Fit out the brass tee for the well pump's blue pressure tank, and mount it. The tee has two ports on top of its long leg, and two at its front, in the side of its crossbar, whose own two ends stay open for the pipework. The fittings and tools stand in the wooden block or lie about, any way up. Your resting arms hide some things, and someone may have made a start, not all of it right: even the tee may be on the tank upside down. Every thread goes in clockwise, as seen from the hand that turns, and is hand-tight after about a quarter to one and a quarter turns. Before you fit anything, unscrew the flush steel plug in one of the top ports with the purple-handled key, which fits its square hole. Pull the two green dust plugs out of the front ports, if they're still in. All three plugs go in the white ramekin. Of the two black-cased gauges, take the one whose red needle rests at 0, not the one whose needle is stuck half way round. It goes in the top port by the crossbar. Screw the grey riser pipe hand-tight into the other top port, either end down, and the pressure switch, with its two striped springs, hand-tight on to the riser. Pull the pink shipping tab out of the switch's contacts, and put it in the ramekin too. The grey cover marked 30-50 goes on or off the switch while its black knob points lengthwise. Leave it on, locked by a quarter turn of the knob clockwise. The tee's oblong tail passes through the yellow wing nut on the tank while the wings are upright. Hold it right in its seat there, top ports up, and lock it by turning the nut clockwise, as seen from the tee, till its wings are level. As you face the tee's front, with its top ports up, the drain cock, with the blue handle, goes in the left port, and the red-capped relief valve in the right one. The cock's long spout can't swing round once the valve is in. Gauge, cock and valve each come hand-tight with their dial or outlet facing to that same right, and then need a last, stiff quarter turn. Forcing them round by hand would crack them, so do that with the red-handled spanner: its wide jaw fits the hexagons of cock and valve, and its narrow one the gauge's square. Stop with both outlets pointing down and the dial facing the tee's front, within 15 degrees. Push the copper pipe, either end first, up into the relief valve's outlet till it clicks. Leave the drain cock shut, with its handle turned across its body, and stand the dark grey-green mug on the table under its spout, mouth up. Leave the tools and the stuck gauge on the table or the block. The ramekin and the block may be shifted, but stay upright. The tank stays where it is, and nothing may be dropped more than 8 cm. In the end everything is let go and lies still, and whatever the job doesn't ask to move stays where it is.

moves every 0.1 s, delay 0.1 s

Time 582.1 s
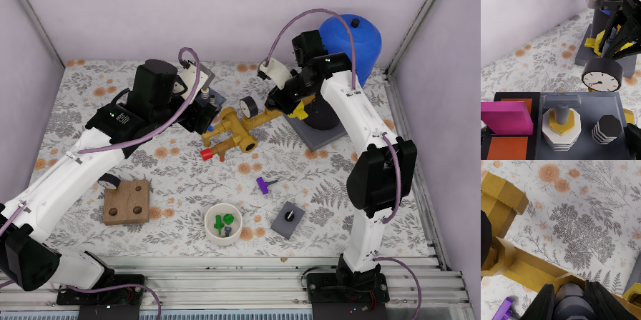C560 R524687402454583532557500582020 L484659383551553568578505438080

R509498504500541499490
R510499502499542499490
R510500500499543499490
R511500499499544500490
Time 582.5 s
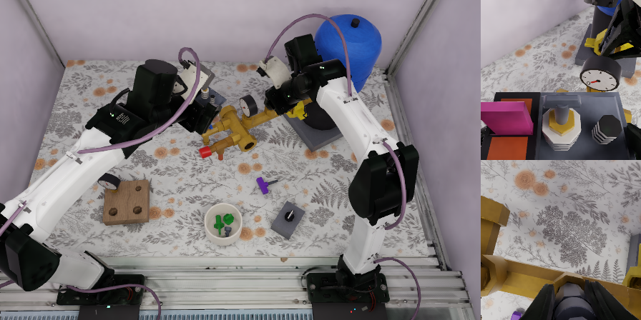C560 R524687403464583542575500566020 L484659383551553568578505438080

R510500498500543500490
R509500497500542501490
R507500497500536501490
R504499496501531501490
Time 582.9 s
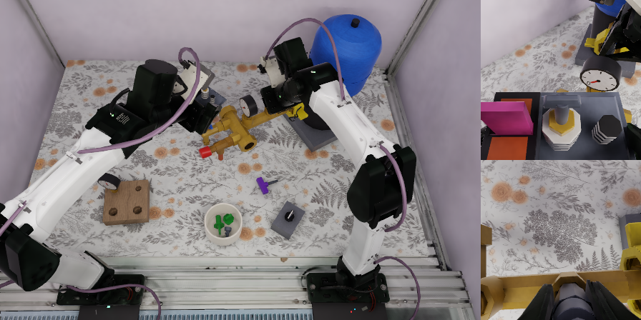C560 R525687403477584549590500543022 L484659383551553568578505438080

R503499496501524501490
R503499496501518501490
R503499496501514500490
R502499497502511500490
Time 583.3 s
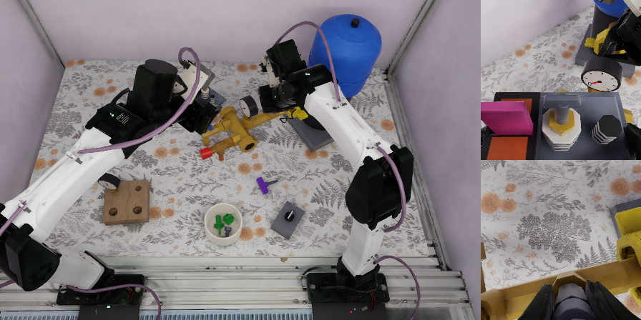C560 R525687403484584551595500530021 L484659383551553568578505438080

R502499497502510500490
R502499497502510500490
R502499497501509500490
R502499497501507500490
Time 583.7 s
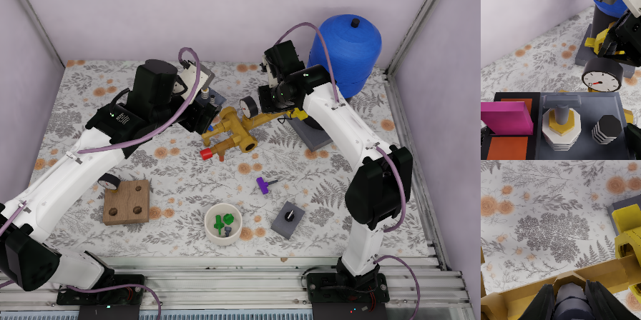C560 R525687403487584553597500525021 L484659383551553568578505438080

R502499497501504500490
R501499497
R501499498
R501499498
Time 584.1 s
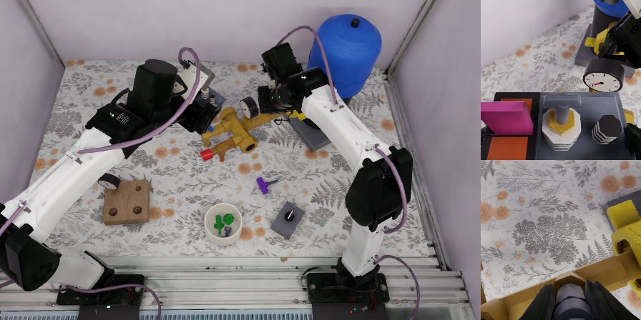C560 R526687402489583555598500520021 L484659383551553568578505438080

R501499498
R501499498
R501499498
R501499498
R501499498
R501499498
R501499498
R501499498
hold
R500499499500499500514
R500499499500499500509
R500499499500499500509
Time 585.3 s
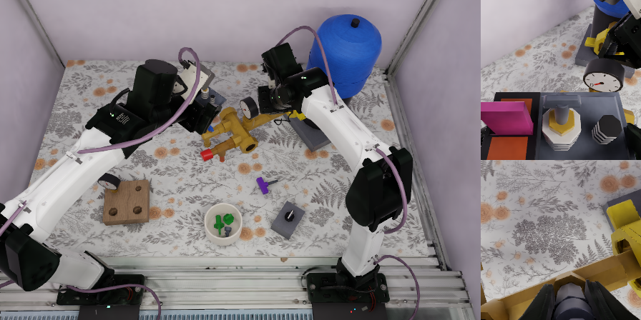C560 R526687401489584554598500520026 L484659383551553568578505438080

R499499506
R498505510
R498508511
R497508511
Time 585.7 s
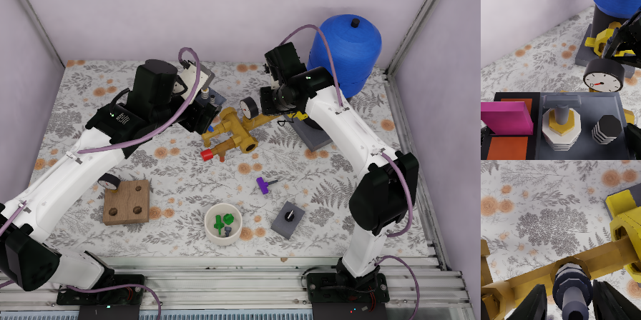C560 R526684399488584553598501521030 L484659383551553568578505438080

R495508510501492499500
R494507507501483499500
R495503503501477499500
R496500500501474499500
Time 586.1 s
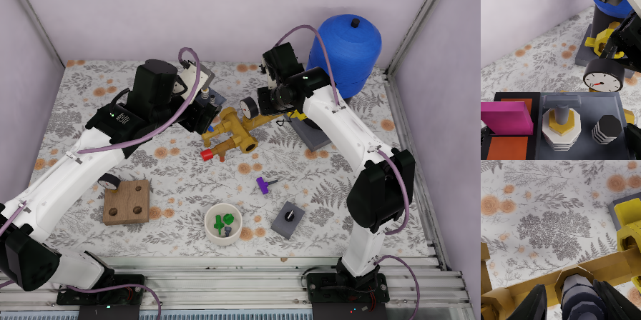C560 R525686401485584553596499528030 L484659383551553568578505438080

R497499499501474500500
R499497499501474500500
R500497500501479501500
R502496501501483501500
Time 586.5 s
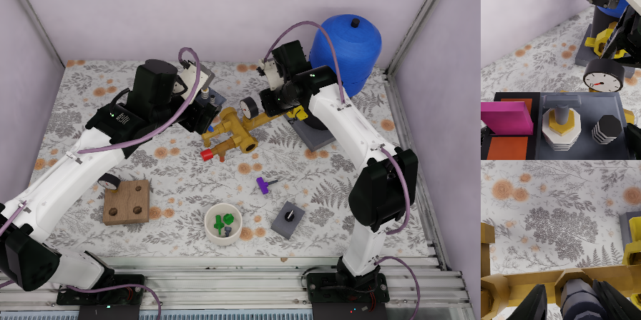C560 R525687401475584548588498548030 L484659383551553568578505438080

R502496501501489501500
R501496501501493501500
R500496501500496501469
R501497501500498501469
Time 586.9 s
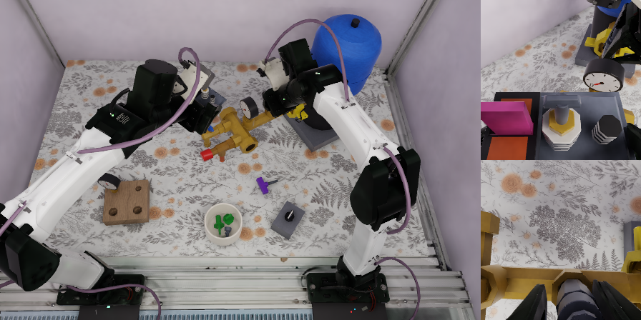C560 R525687402471584546582497557025 L484659383551553568578505438080

R499497500499498502479
R501497501500499502479
R499497500500498502479
R501497501500507502490
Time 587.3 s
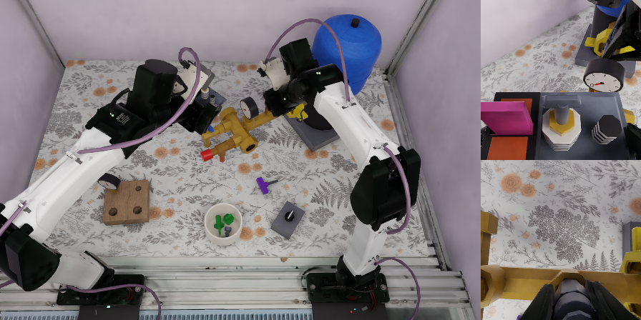C560 R525686402470583546582498557021 L484659383551553568578505438080

R503497502499516502490
R504498502499524501490
R508499502499531501490
R507499500499534501490
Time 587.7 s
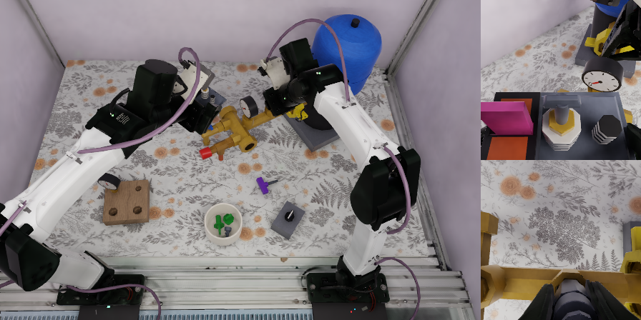C560 R525686402471583547584499554021 L484659383551553568578505438080

R506499499499536502490
R504499499499532502490
R501499499500527502490
R501499499500521502490
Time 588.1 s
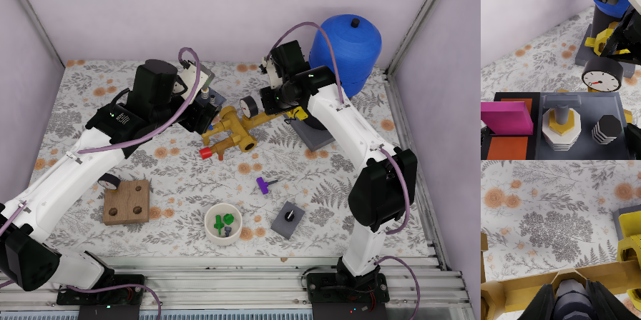C560 R525686402481584552594499535022 L484659383551553568578505438080

R501499499500516502490
R501498499500513502490
R500498499500511502490
R500498499500510501490
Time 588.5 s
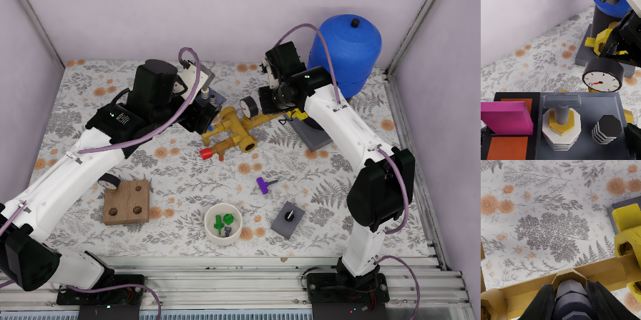C560 R526686402485584553596499528021 L484659383551553568578505438080

R500499499500509501490
R500499499500508501490
R500498499500507502490
R500498499500505502490
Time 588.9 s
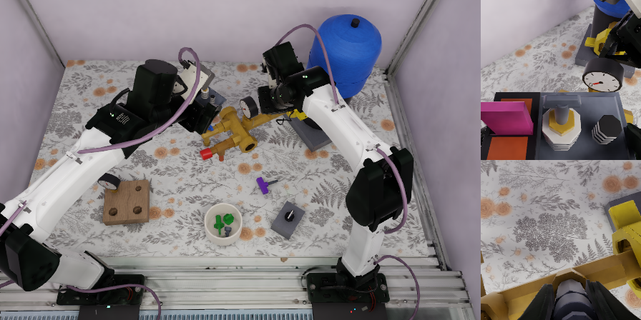C560 R526686402488584554597499523021 L484659383551553568578505438080

hold
hold
hold
hold
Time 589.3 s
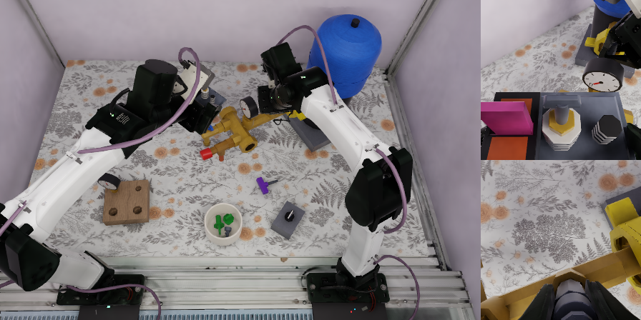C560 R526686402490583554598499518021 L484659383551553568578505438080

R500499499500499501514
R500499499500499500513
R501499500500499500513
R501498501501497499500
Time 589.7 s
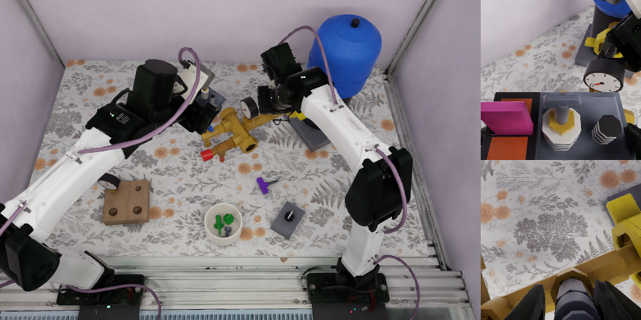C560 R525687401490584553599502517032 L484659383551553568578505438080

R501497502502497498500
R501498502502497498500
R499497502502489498500
R497497502502481498500
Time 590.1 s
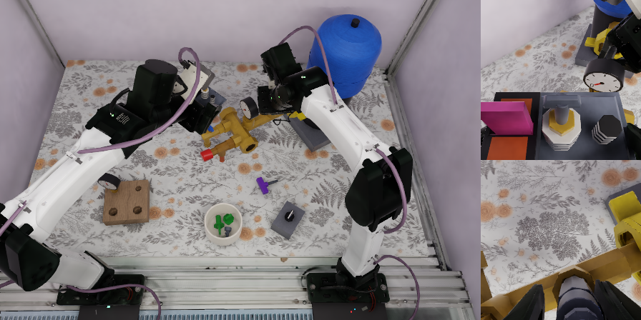C560 R525687401489584553598502518033 L484659383551553568578505438080

R497498501502474498500
R497497500502471499500
R498497499502469500500
R498498496502469500500
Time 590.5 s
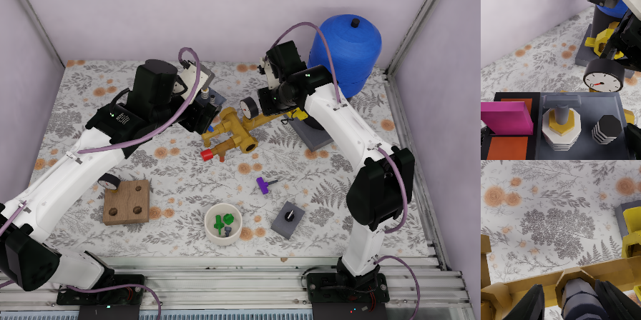C560 R524687401480585549593500538033 L484659383551553568578505438080

R497498494502468500500
R497498493502467500500
R496498491501466500500
R497499490500466500500
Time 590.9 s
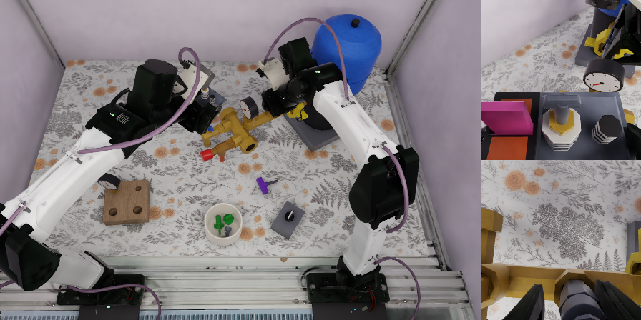C560 R524687401468584543579499562033 L484659383551553568578505438080

R497500491500466500500
R497506491498466500500
R498513490496467499500
R498514488494467499500
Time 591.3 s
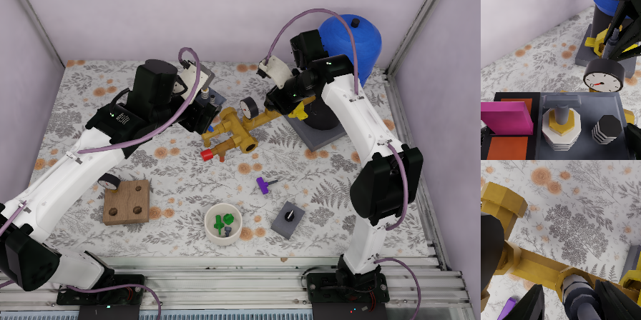C560 R524683401456583535558496582033 L484659383551553568578505438080

R498512490495469499500
R498509492496470500500
R498508494497477501500
R499509496497483502500
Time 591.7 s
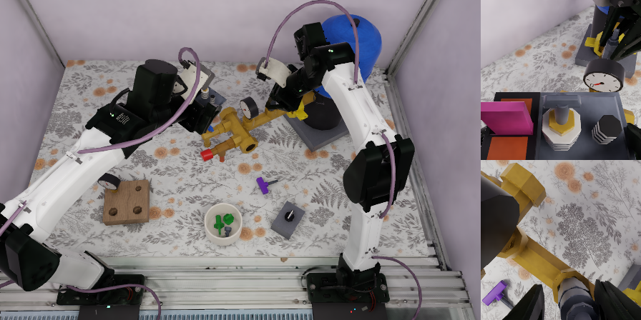C560 R524683401451584523534494594033 L484659383551553568578505438080

R499509497497488502500
R499508499497491502500
R499508499496494502500
R499509497495496502500
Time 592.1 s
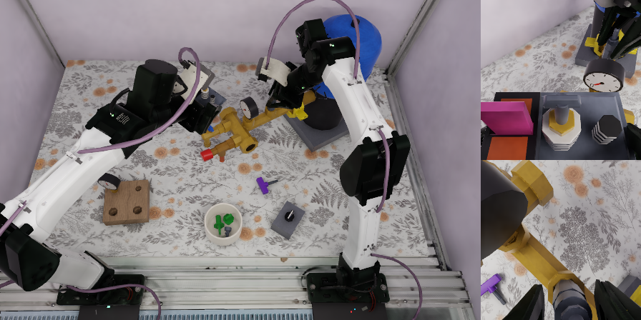C560 R524683402448583519523492597033 L484659383551553568578505438080

R500510496494497502500
R500510496494498502500
R500510497495498502500
R500509497495499502500
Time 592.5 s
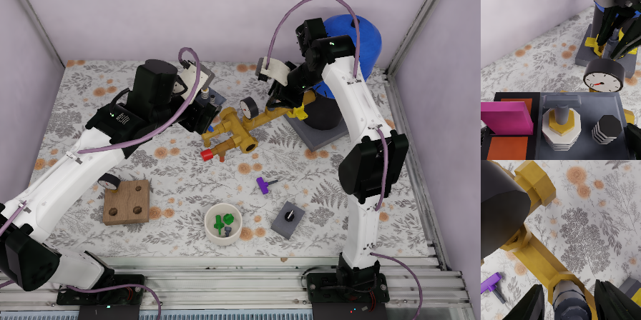C560 R524683402448583517521493598033 L484659383551553568578505438080

R500506498497499501500
R499504498
R499502498
hold
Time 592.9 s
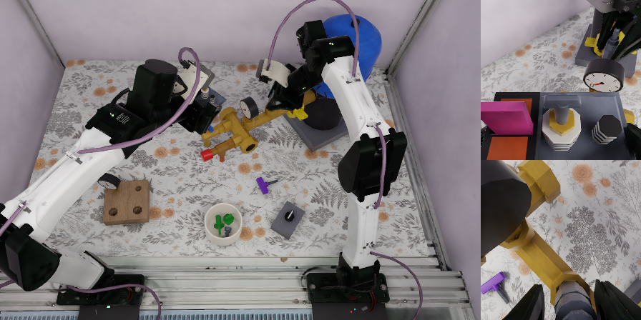C560 R524685401446583514520496598033 L484659383551553568578505438080

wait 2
R500501500
R500501501
R500501501500501500466
R501501501500501500466
R501501501499501500479
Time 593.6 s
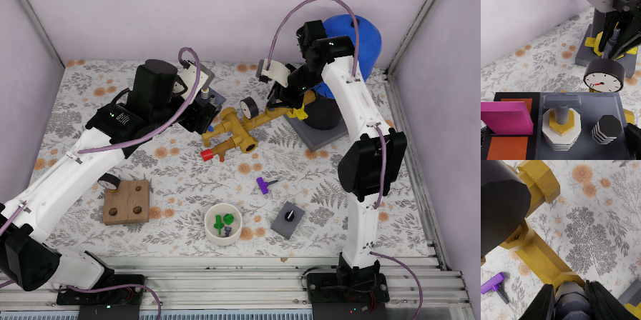C560 R524685401446583514520496598021 L484659383551553568578505438080

R500501501499500500480
R500501500499500500480
R499500506500508500490
R499499510501514501490
R498498512502516501490
R502499512501524501490
R503499512500530500490
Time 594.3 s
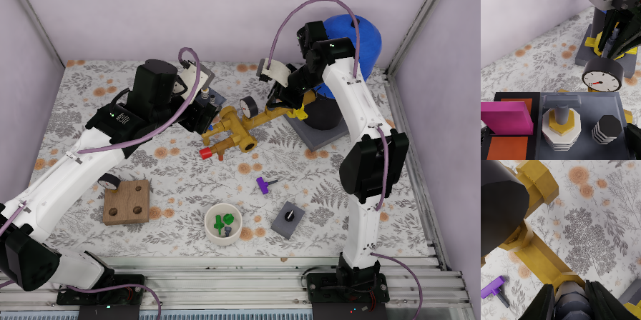C560 R524685402446582517525496597021 L484659383551553568578505438080

R504500512500535500490
R505500511499538499490
R505501509499538499490
R505501506498537499490
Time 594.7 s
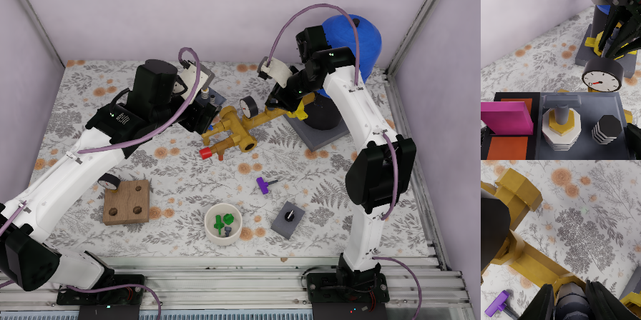C560 R524685402449582527545498589021 L484659383551553568578505438080

R504502503498532499490
R504503500498526499490
R504503499499519499490
R503503499499514499490
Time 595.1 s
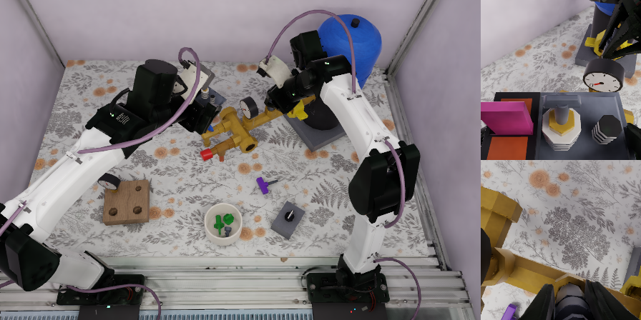C560 R524685402457582537564499577021 L484659383551553568578505438080

R503503499499510498490
R503503499499508498490
R503503498499507498490
R503503498499507498490
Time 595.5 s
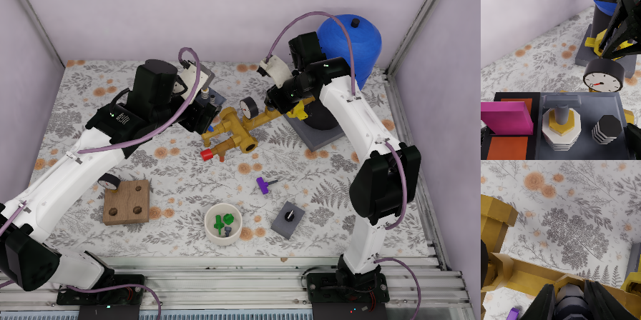C560 R524685403458582539567499574020 L484659383551553568578505438080

R503502498499506498490
R503502498499504498490
R502502498
R502502498
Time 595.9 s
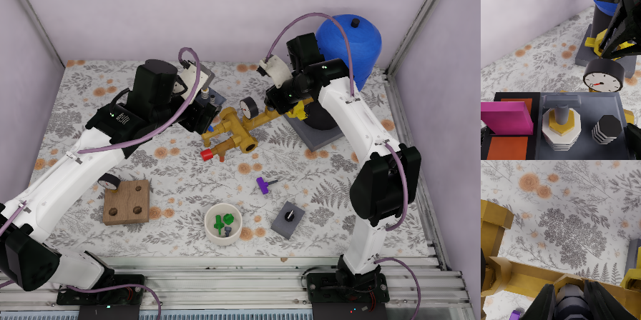C560 R524685403461582541571499570020 L484659383551553568578505438080

R502502498
R502502498
R502502498
R501502498
R504502500499508500490
R507502502499516500490
R507502502498516500490
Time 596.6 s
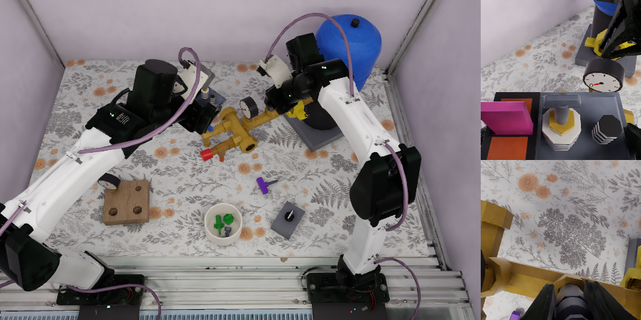C560 R524685403461582542572498569020 L484659383551553568578505438080

R508502502498522500490
R509502502497527500490
R510503501497532501490
R511503500497535501490
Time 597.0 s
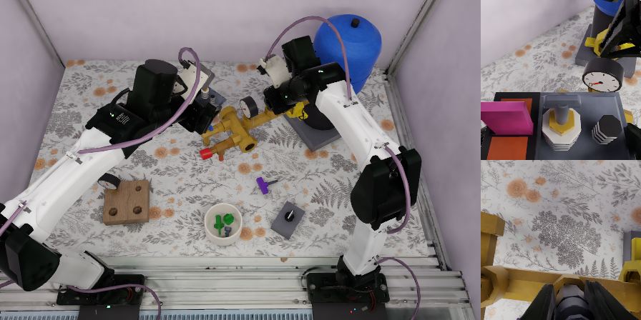C560 R524685403468582547581498558021 L484659383551553568578505438080

R510503499497534502490
R508503498497533502490
R506502498497527502490
R503502497498522502490
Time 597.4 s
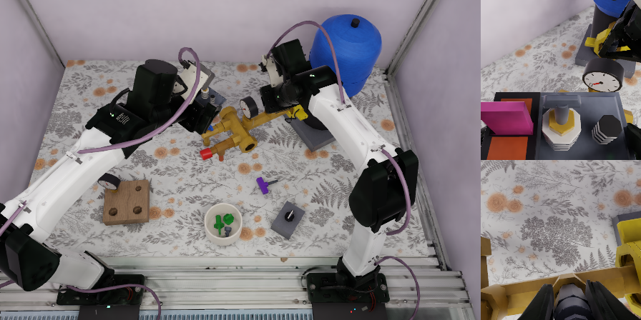C560 R525685403481582554594499535022 L484659383551553568578505438080

R502502497497515501490
R502502498497509501490
R501502498497505501490
R501501498497503501490
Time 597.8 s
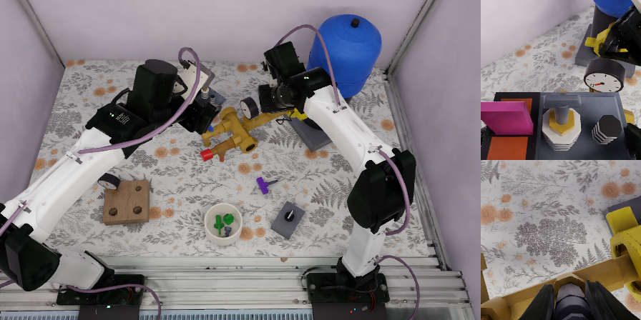C560 R526685403488582556597500522021 L484659383551553568578505438080

R500501498497502500490
R500502498497502500490
R500501498
R501501498
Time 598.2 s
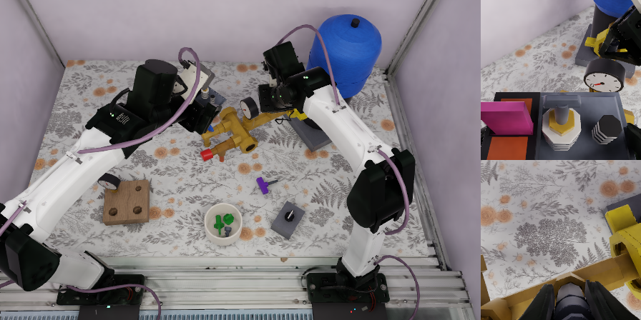C560 R526685403488582556598500520021 L484659383551553568578505438080

R500501498
R500501498
R500501498
R500501498
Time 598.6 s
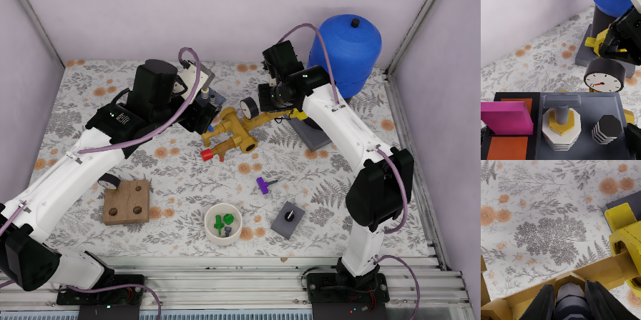C560 R526685403489583555598500519021 L484659383551553568578505438080

hold
R500501499499499500529
R500501499499499500529
R500501499500499500527
R495493510506497502500
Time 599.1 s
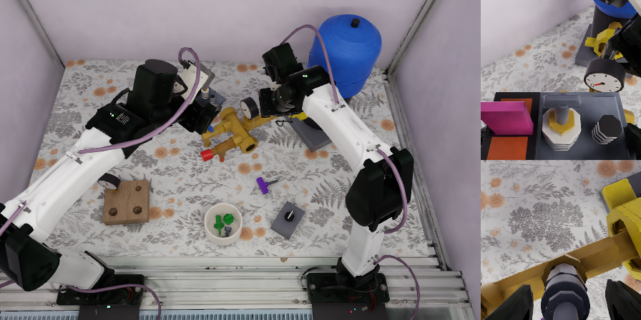C560 R528688398492587549598499518048 L484659383551553568578505438080

R492489516509497503500
R492489516509497503500
R493489515509498503500
R496487508506498502500
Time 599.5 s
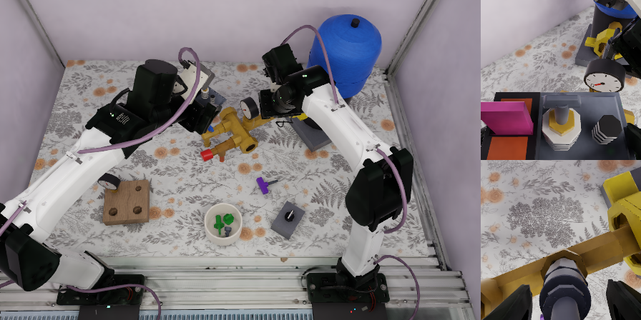C560 R527688398491587549598499519048 L484659383551553568578505438080

R500486500503499501500
R502481493
R503473489
R502461491504500501500
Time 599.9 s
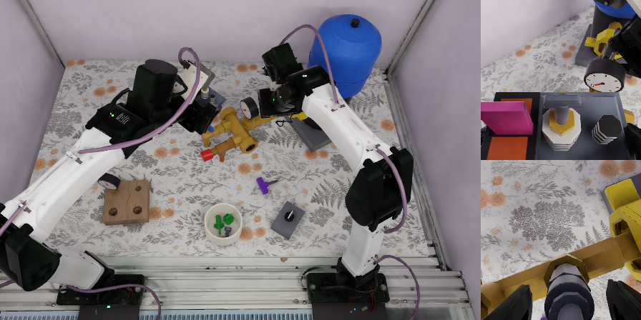C560 R527688399491587549598499520048 L484659383551553568578505438080

R499450494508500503500
R496443499514500505500
R495442501518499506500
R496446500523499507500
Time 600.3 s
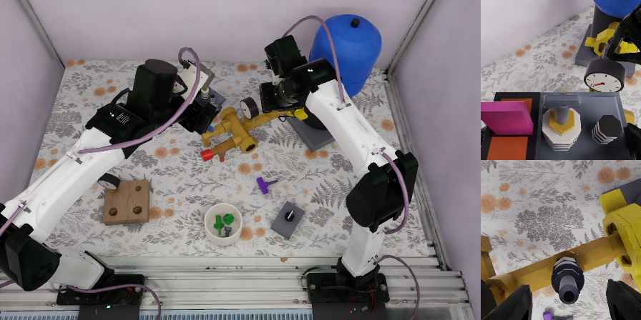C560 R527680398489585552598500520048 L484659383551553568578505438080

R497447502528499508500
R501460497531500508500
R503470494532500507500
R504476493533500507500
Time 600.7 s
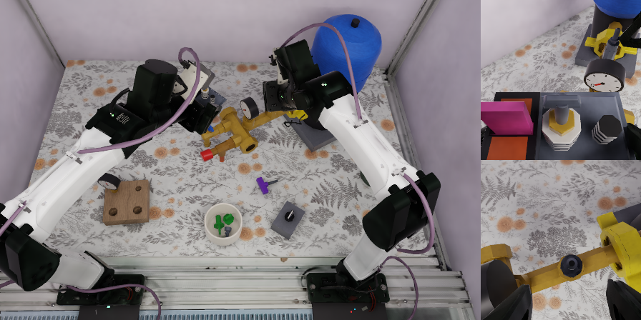C560 R527671395483573566597502522048 L484659383551553568578505438080

R503474495535499508500
R503470497536500509500
R503467496537500509500
R503465495538500510500 L501500500
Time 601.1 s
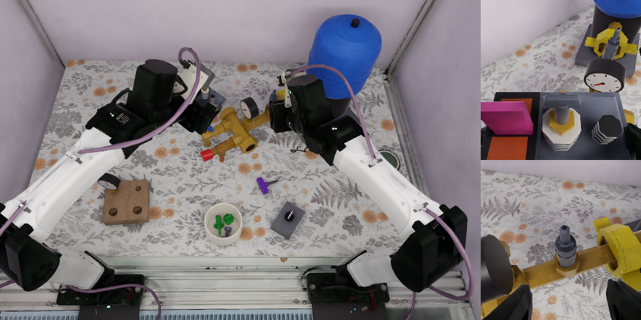C560 R530673389478556580597501525048 L484659383551553568578505438080

R504465494538500510500 L502499500500501499490
R505465492538500510500 L514498504500504499490
R505463490538500511500 L525497508501507498490
R505465489535500510500 L538497513501510498490
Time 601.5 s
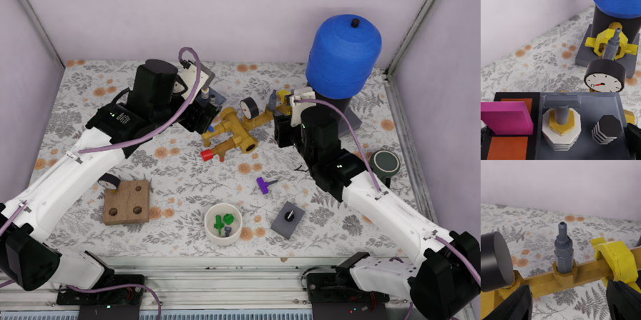C560 R532672385474531591596500528048 L485659384551553568578505438080

R506468488533500510500 L548497513501513498490
R506470490527500509500 L544494509501513498490
R507476490524501507500 L544492509501513498490
R507481489522501506500 L544492510502513498490
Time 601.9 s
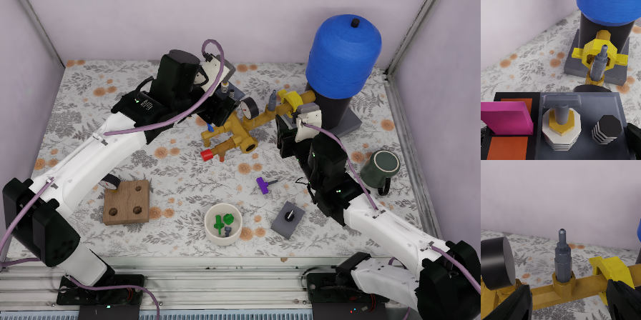C560 R533672382471510595596499529048 L496661390556553563573504432080

R508485489520501506500 L542492510502513498490
R508491490516501505500 L545496510501513499490
R506491491514500504500 L544497509500513499490
R505494493511500503500 L543495509501513498490
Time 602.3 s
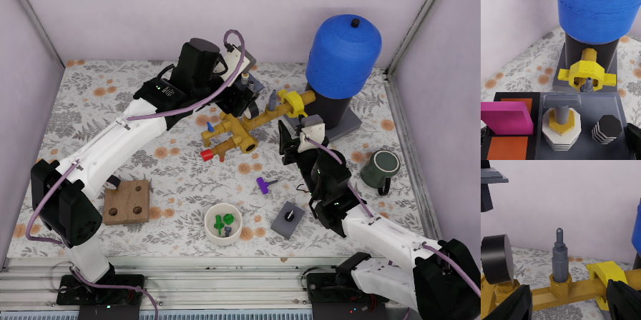C560 R535673380471497596596497529048 L508659396563551559567505426080

R504495495509500502500 L532497502500511499490
R504494497506501502500 L526502499499510500490
R503491498506501502500 L522502497498509500490
R502491499505500502500 L522501498499509500490
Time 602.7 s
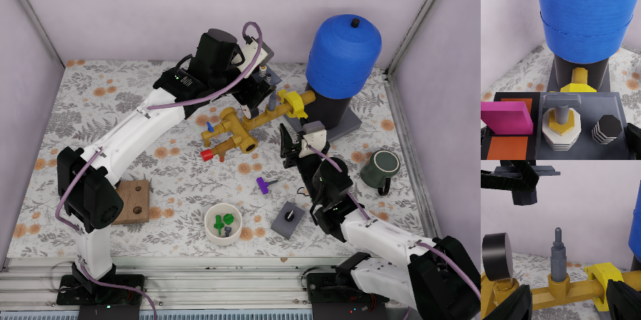C560 R536674378471493595596496529048 L517658400568548556562505421080

R502493499504501502500 L521503497499508500490
R502495499503501502500 L518505495498508501490
R501496499 L515505494498507501490
R502498500 L513504494498507501490
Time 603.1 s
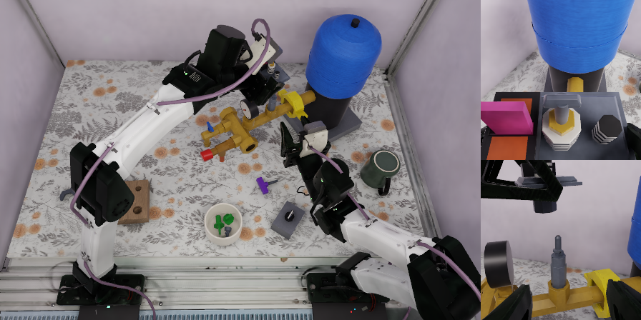C560 R536672378471489595596496529048 L522658402570547554559505419080

L512505494498506501490
L513506494498506501490
L513507494498506501490
L511507493498506501490
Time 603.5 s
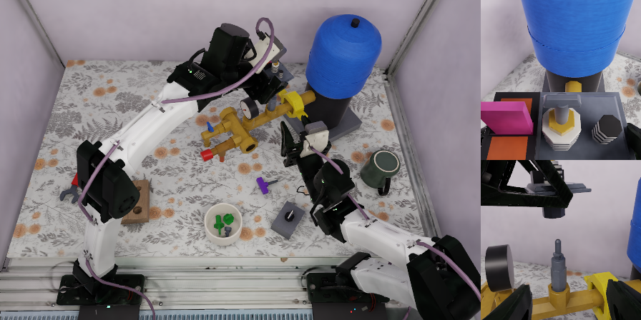C560 R536671378471488595596497529048 L524659403571547552557505418080

L508505492498505501490
L506503492498505501490
L505501492499504501490
L505501492499504501490
